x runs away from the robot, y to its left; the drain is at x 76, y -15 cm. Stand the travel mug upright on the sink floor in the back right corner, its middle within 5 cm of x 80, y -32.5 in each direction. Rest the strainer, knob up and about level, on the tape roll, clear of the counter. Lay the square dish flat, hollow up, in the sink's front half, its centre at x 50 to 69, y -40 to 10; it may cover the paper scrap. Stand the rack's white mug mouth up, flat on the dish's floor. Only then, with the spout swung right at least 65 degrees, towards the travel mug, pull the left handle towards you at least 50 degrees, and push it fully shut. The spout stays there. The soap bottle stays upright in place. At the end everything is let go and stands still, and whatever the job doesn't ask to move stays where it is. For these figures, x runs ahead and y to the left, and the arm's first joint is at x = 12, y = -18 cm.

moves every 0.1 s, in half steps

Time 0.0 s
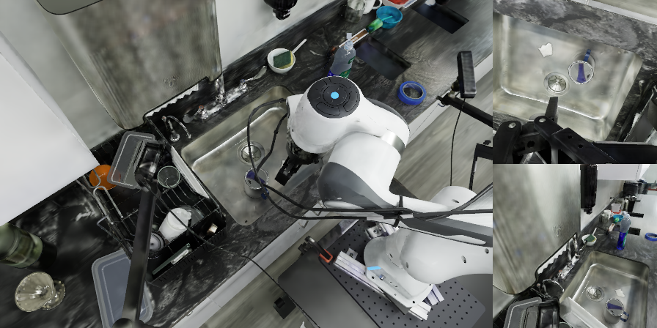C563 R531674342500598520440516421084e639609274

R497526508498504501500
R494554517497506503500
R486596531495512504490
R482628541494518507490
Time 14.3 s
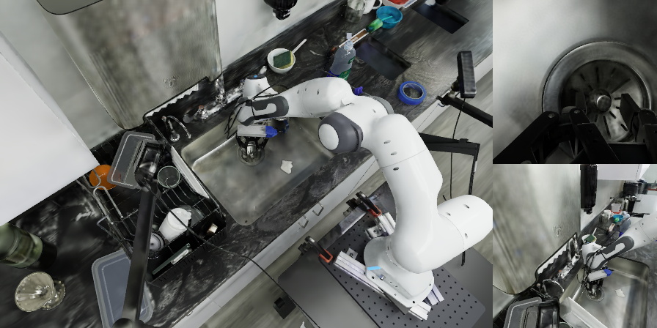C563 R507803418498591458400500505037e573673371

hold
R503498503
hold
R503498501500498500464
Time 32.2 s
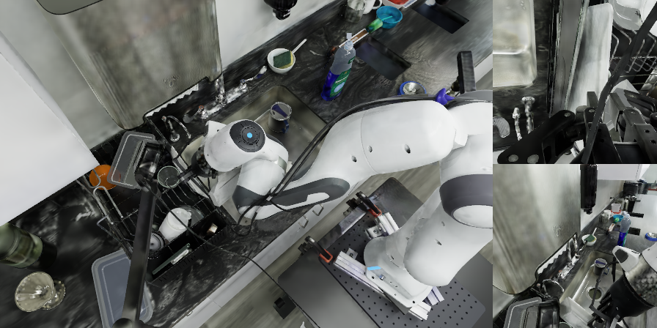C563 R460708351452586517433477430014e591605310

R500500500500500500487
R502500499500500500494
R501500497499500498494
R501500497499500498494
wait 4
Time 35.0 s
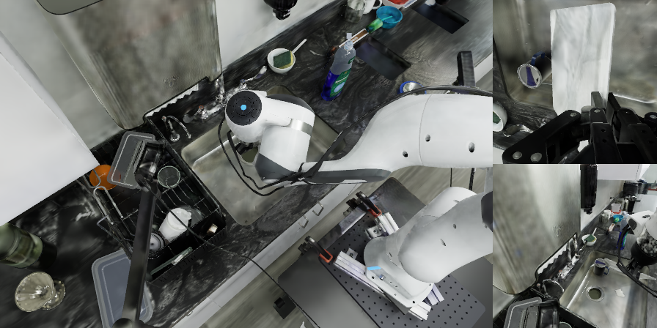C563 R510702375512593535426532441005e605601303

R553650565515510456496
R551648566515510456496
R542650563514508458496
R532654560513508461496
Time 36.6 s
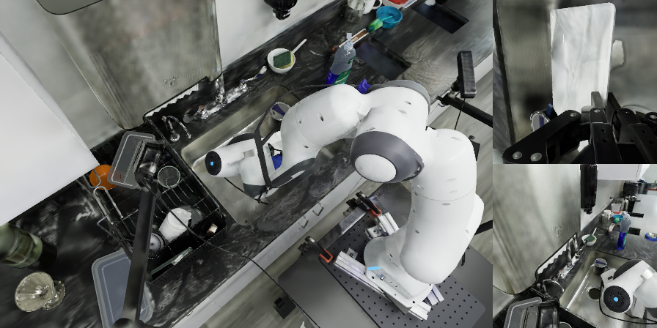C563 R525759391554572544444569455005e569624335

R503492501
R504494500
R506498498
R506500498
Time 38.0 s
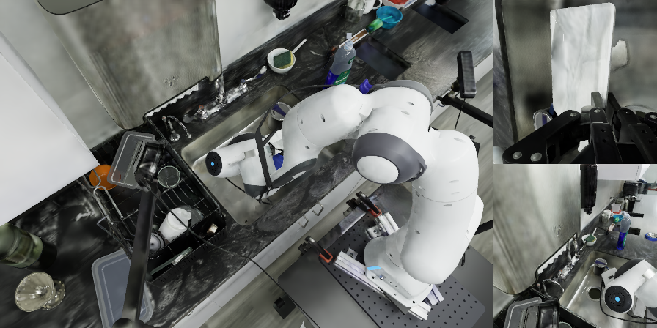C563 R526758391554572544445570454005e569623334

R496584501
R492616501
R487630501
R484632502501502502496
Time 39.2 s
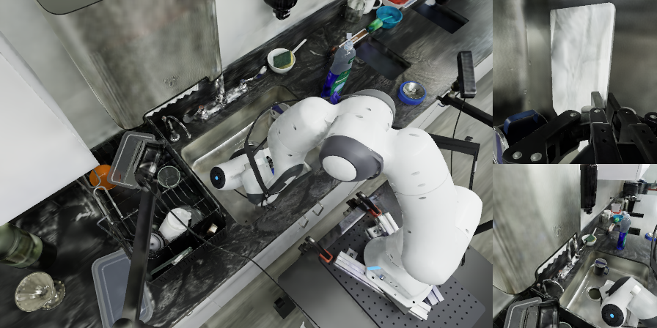C563 R527783392554572544447569452005e559638341

R487522501503504503496
R489522500503504503496
R489522500
R493520498
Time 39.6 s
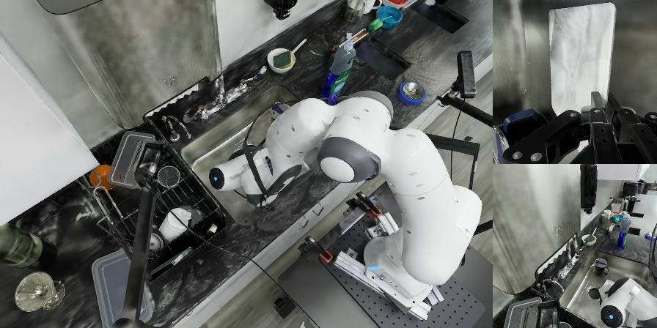C563 R525784392553572545445570454005e558639341

R497516497
R499512498
R502506499
hold
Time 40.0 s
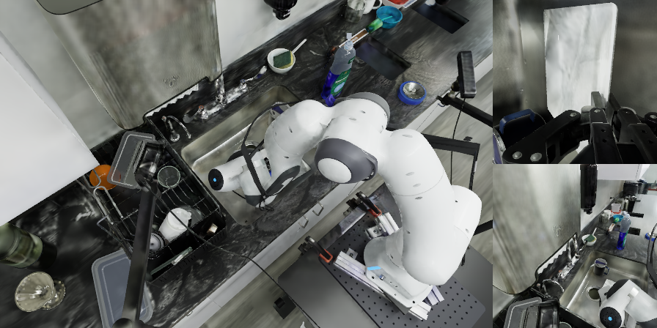C563 R525786392553572545445570454005e557641342

hold
hold
R503508497496500501514
R503514497497500503511
R501520497495500504526
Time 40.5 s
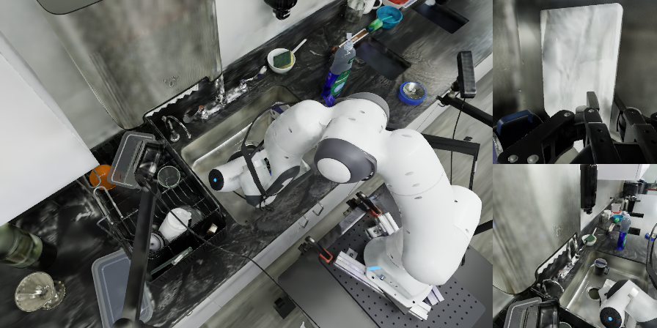C563 R525787391553573544445569453017e557641342

R502518499496500506518
R501514502496500506527
R497510503497500508519
R488504496492500512511
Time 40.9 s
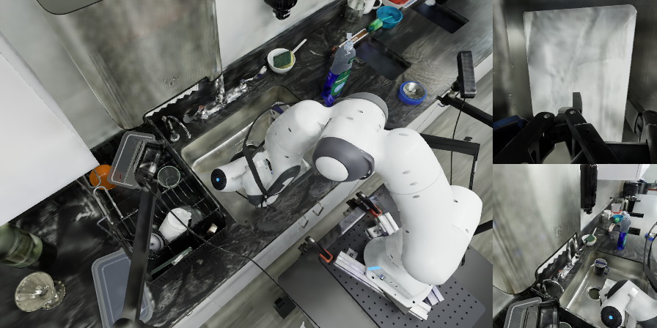C563 R525791391551575542443566451045e557643343

R478498487487500516500
R472480479483500522500
R471462469477498524500
R479416469472494526506
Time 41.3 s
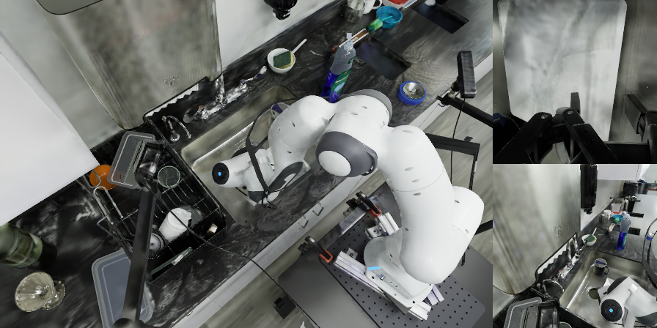C563 R519791390543583537436556447047e561640345

R492372473467488526506
R501330474464484529511
R506304472462480530506
R500298457464476529510
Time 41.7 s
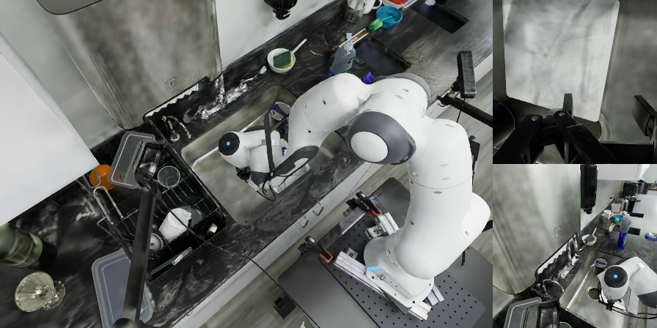C563 R514772389527594522433535435059e574626344

R495302442466472528505
R478318423469470525510
R467332410472468522505
R458342403476466520509
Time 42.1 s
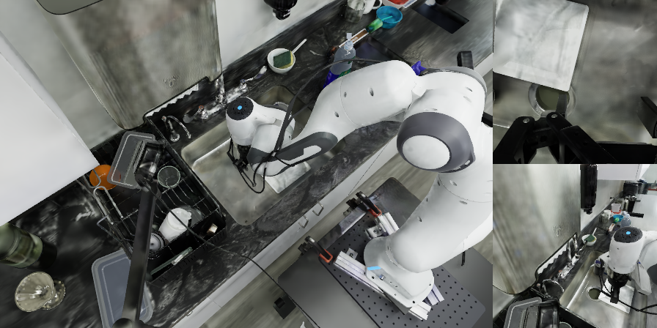C563 R507748382512599509437515423069e587613335

R457350401474466516500
R456352403474466516509
R454354409474466516505
R438362408474468516508
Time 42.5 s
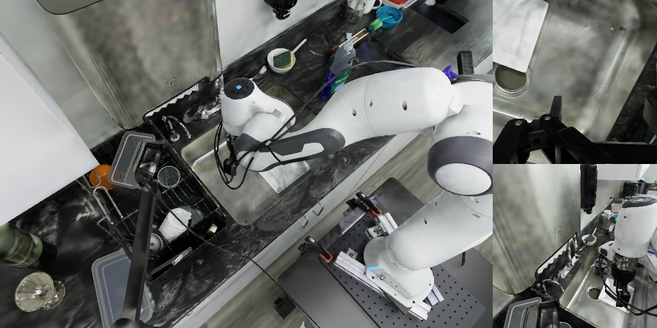C563 R496724366499600495451495413078e592606322

R426372402474468516500
R409396392474470516505
R395420384474472516500
R382454379474474516500
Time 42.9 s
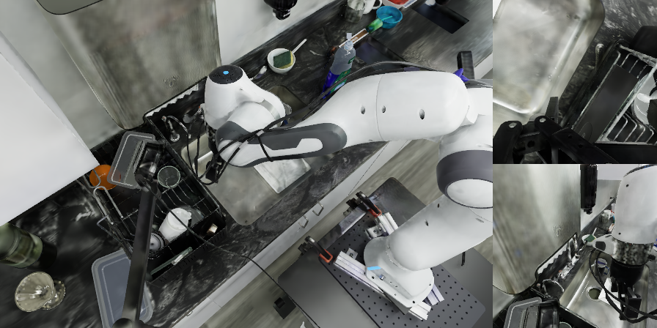C563 R481709351491598484464482408084e592606318

R372480376473478515500
R373504382475482512500
R373516389474486510500
R388518411478490509500
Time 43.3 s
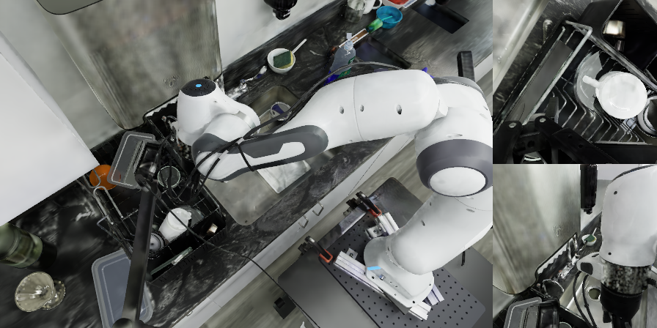C563 R466708336488596474474472408084e586609323

R404516430484494508500
R435510459491498505500
R462500478
R481494490
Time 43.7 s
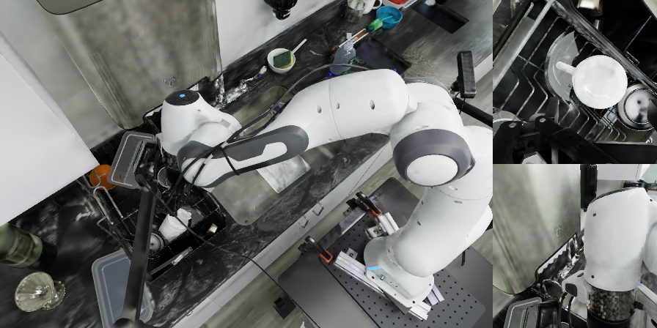C563 R455711328486593467478465409084e578615329

R490490495
R493490494
R497492493
R499494492
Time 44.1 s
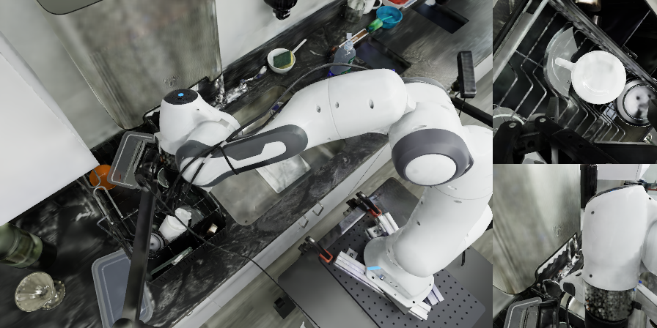C563 R454710328485593467477465409084e578615330

R500496494
R501498497
hold
hold
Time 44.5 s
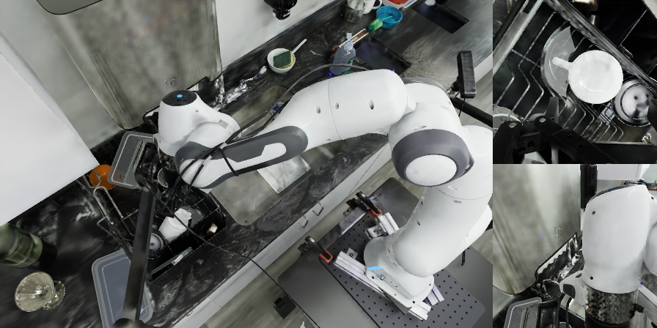C563 R454710327485593468477465409084e578615330

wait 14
R501522491499496498500
R500546483499492498500
R495570472500490500500
R490590463500490500500
R484594465499492503500
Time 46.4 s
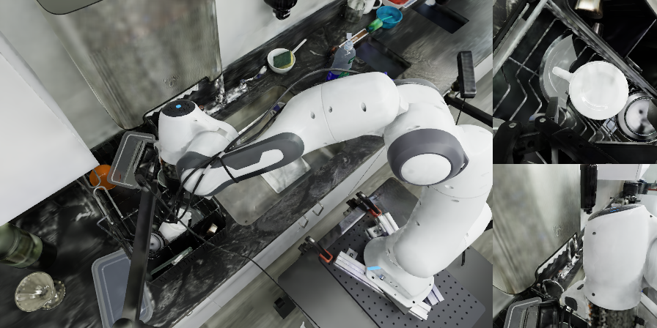C563 R455718324488594468480466408084e576617331

R481588469499494503500
R479580474
R478572476
R480552482
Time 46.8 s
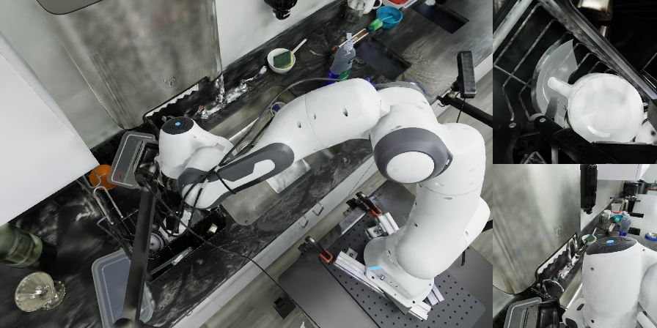C563 R454728321489594467482466408084e572620332

R484534487
R486520492
R488512496
R488512496
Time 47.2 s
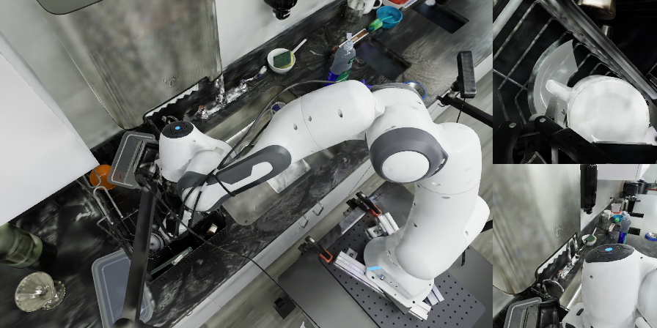C563 R453730320489594467482466408084e571621333

R490512495
R492512495
R493510494
R497508497
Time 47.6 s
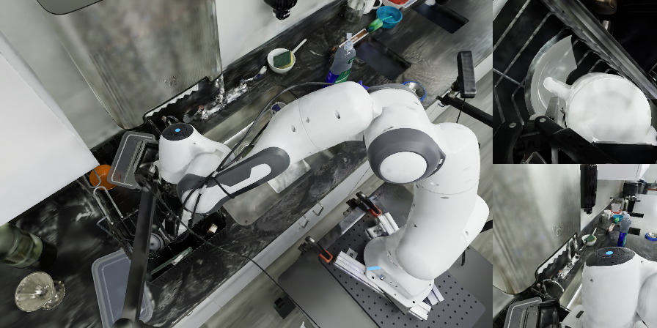C563 R452731319488594467482465408084e570622333

hold
hold
hold
hold
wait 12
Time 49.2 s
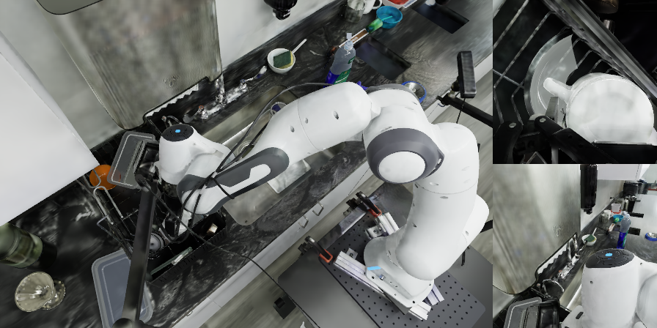C563 R452732319488594467482465408084e569622333

R500496500500500500460
R500498500500500500460
R502498499500500500460
R507506502499500498460
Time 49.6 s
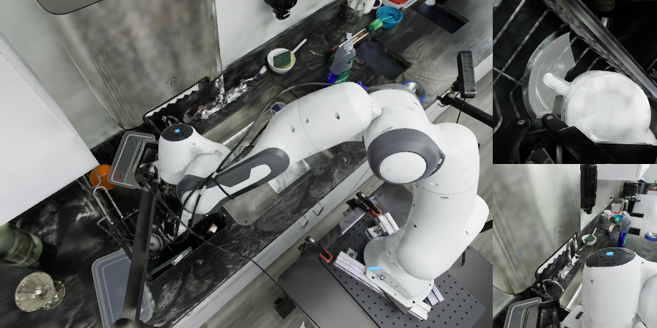C563 R451731319487594468482466408075e570622333

R505504502500500500460
R505504502500500500460
R505504502
R505504502
R505504502
R504504500
R512482508
R518462514
R521424522
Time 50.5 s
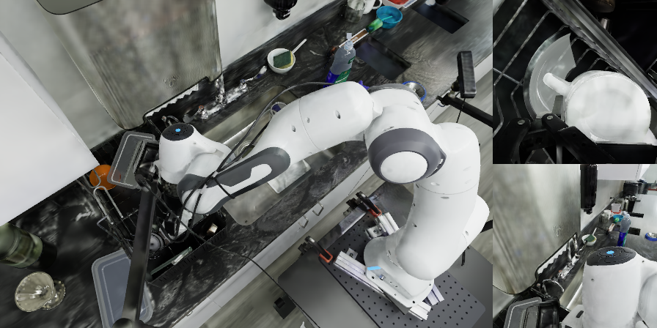C563 R452731319487594467482465408075e570622333

R520388529
R518360534
R514344535
R523336543
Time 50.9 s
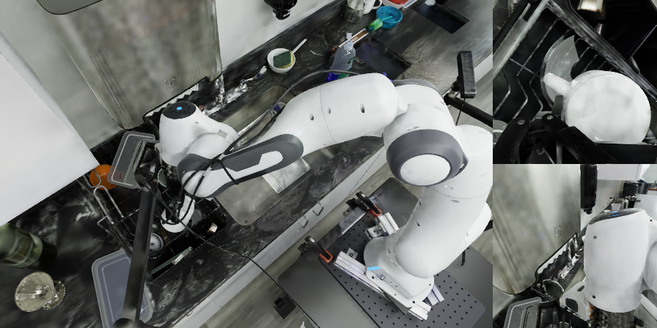C563 R455715326488594469479467408075e577616329

R535336545497494503490
R554344563495492504490
R570354576496492506490
R591392589498486511490
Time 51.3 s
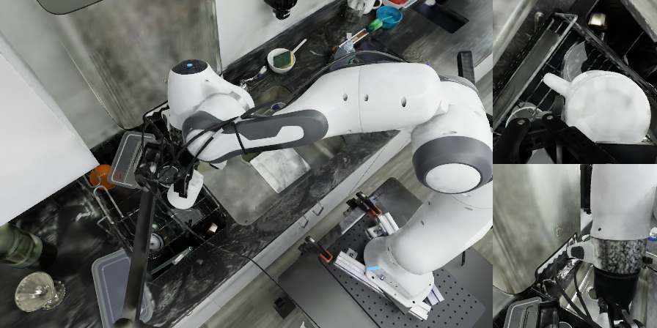C563 R465695338488594469480467408075e586609324

R606426596500480517490
R618476594504474520490
R627514590505470524490
R627538584506468526490
